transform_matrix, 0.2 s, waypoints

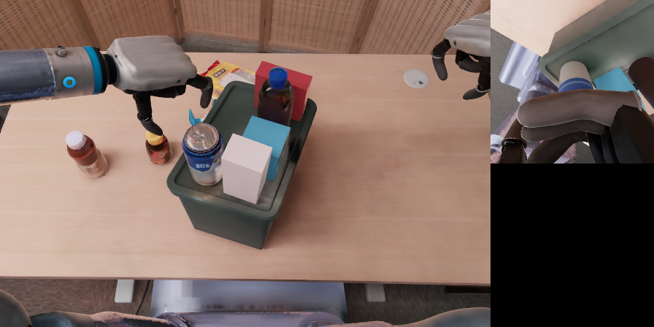R 400 -326 410, -19 7 -98, 86 49 -13, 39, tips -27 92 114, -46 128 133, -46 75 91, -54 66 71, -70 67 55. L 337 106 397, -21 -23 -95, 60 -80 6, 71, tips -2 80 131, 11 142 140, 18 75 88, 38 80 89, 57 85 83. Camera -1 -4 860, 48 1 -87, 3 -100 0
right matrix: -0.474 0.859 -0.194 0.400 0.866 0.495 0.075 -0.326 0.160 -0.133 -0.978 0.410; gripper: 0.039; thumb: -0.027 0.092 0.114; index: -0.046 0.128 0.133; middle: -0.046 0.075 0.091; ring: -0.054 0.066 0.071; little: -0.070 0.067 0.055
left matrix: 0.772 0.602 -0.206 0.337 0.560 -0.796 -0.228 0.106 -0.301 0.061 -0.952 0.397; gripper: 0.071; thumb: -0.002 0.080 0.131; index: 0.011 0.142 0.140; middle: 0.018 0.075 0.088; ring: 0.038 0.080 0.089; little: 0.057 0.085 0.083

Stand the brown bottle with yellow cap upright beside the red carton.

right matrix: -0.474 0.859 -0.194 0.399 0.866 0.495 0.078 -0.325 0.163 -0.130 -0.978 0.410; gripper: 0.043; thumb: -0.027 0.094 0.112
left matrix: 0.714 0.676 -0.183 0.367 0.602 -0.726 -0.332 0.143 -0.357 0.126 -0.925 0.383; gripper: 0.068; thumb: -0.003 0.081 0.130
